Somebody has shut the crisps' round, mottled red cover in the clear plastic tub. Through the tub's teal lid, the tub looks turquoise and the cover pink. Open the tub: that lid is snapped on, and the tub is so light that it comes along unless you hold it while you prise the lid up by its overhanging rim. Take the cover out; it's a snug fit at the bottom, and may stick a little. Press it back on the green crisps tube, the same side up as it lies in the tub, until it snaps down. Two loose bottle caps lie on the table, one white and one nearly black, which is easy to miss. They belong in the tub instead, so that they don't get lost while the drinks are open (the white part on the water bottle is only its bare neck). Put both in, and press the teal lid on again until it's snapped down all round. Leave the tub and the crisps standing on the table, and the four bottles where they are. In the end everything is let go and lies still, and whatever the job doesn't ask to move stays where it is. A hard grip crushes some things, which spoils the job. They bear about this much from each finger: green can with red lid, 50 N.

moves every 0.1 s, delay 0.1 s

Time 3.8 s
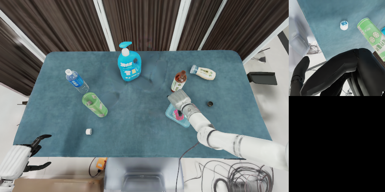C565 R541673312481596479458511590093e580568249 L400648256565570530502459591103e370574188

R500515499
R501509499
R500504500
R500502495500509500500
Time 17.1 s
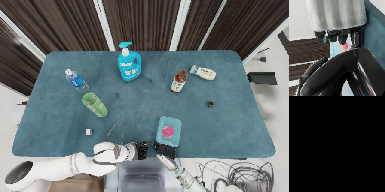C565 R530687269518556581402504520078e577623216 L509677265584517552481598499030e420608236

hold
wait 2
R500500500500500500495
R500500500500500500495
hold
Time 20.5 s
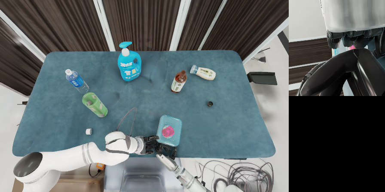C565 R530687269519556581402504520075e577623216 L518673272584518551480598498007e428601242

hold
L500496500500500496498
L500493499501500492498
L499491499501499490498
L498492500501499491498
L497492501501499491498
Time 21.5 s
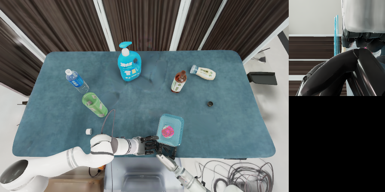C565 R530687269518556581402504519075e577623216 L518668271586500552500600500007e418606237

hold
hold
L481496491500497500498
L462492481500494499498
L451497477500494501498
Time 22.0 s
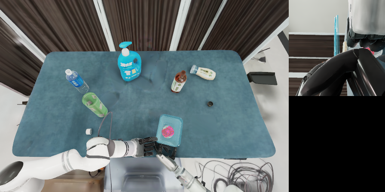C565 R530687269518556581402504520075e577623216 L511665267583499555502600499007e411606233

L451498478501494501498
L453502478501494500498
L453507478500493500498
L456513479499492501498
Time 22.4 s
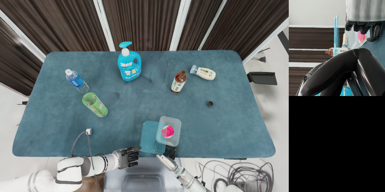C565 R530687269518556581402504520075e577623216 L492666258578499563502600500007e394607219

L459517479498492502498
L460523479498492502498
L460526479498492502498
L463528479498492502498
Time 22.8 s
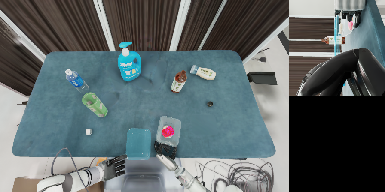C565 R530687269518556581402504520075e577623216 L476674249570503571499600497007e384607202

L467528481498493502498
L479525488499496501498
L488522494
L497518498
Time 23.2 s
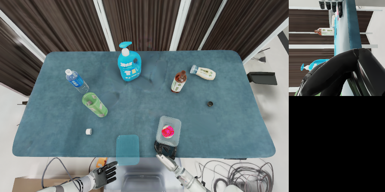C565 R530687269518556581402504520075e577623216 L467684243566505575498600495007e382608191

L499519499
L501511500
L501504500
hold
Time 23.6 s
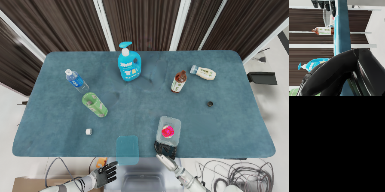C565 R530687269518556581402504520075e577623216 L466689243566505575498600495007e383609190

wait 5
L499500499500500500523
L498500497500500500523
L488498487500500500514
L480495477500500500507
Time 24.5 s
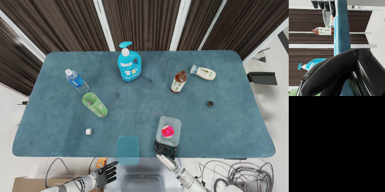C565 R530687269518556581402504520075e577623216 L465689241566504575499600496020e381607188

L484474483501499500505
L494451493503498498500
L506452506509505501506
L510469511512511507505
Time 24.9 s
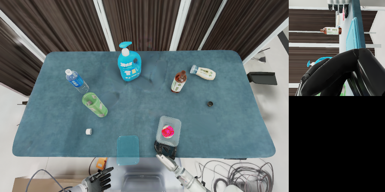C565 R530687269518556581402504520075e577623216 L462674237567500574499600501024e378601184

L520481519517519511508
L526490523520524514507
L529495525521525514509
L531495525521525514508
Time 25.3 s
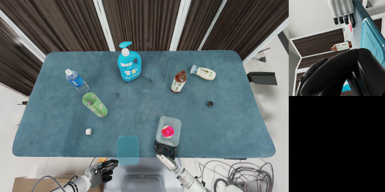C565 R530687269518556581402504520075e577623216 L472669245587498549486595529031e381603197

L530497525521525515510e522502556
L530497525521525514507e525496556
L531497523521526514509
L531496522521525514507
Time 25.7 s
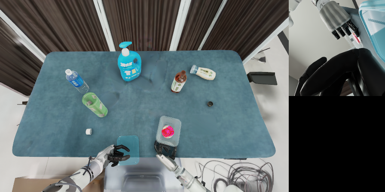C565 R530687269518556581402504520075e577623216 L484668256599508514484577562040e390603218

L532496521521525514510
L531497521520525515508
L532496520520525515510
L532495518521524515507
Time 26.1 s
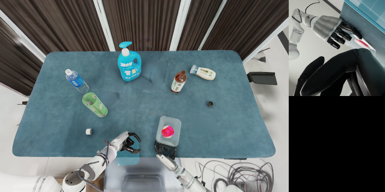C565 R530687269518556581402504520075e577623216 L497667265594531484497553585049e404598234

L532496516521524515509
L531496516520524515507
L532495515520524515509
L533495514521524515508
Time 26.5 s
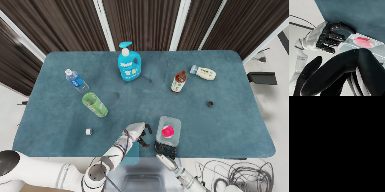C565 R530687269518556581402504520075e577623216 L509666272574558467520528594057e420591244

L533496512521524515509
L532496512520524515507
L532496511520524515509
L531497511520524515508
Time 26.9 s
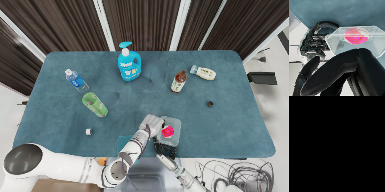C565 R530687269518556581402504520075e577623216 L522664278546583467548508587066e437584248

L528501509519523514509
L525504508517521513507
L517519504510512508505
L510531501502503502500
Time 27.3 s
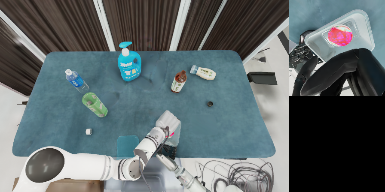C565 R530687269518556581402504520075e577623216 L532666282523595479569499572072e448582247

L502524499
L501508499
hold
hold
